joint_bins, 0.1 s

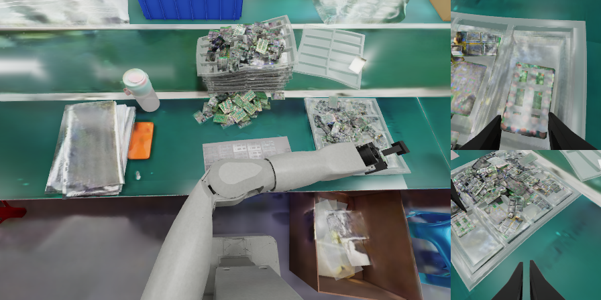R joints -56 -90 56 57 -55 -4 83, 517 -746 179, 54 62 -57, 76 -65 0, 6. L joints 80 -17 -93 -63 83 37 -3, 490 -528 54, 15 -74 -66, -98 -21 1, 41. Camera 294 72 715, 35 -3 -94, -3 -100 2

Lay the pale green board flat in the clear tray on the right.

128 128 128 128 128 128 128 21 127 127 127 130 127 126 130 85
